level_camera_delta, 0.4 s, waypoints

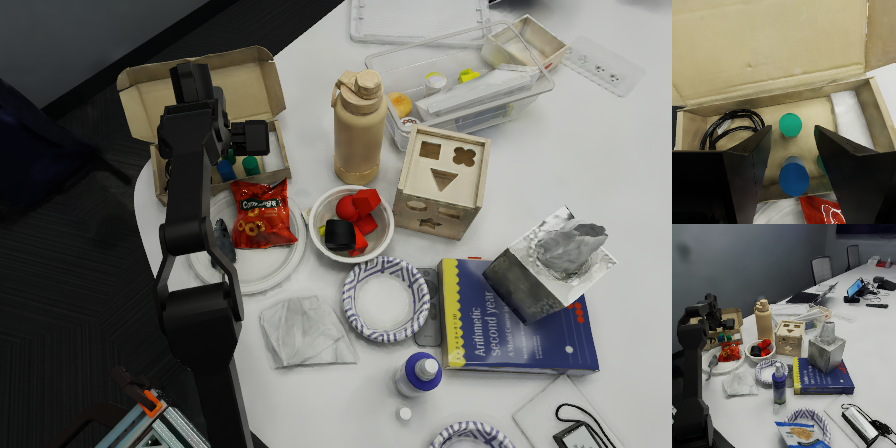R -221 674 494, -11 83 55, 99 7 9, 39. Camera 761, 0 90 43, 100 0 0

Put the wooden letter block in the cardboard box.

R560471470491557507501
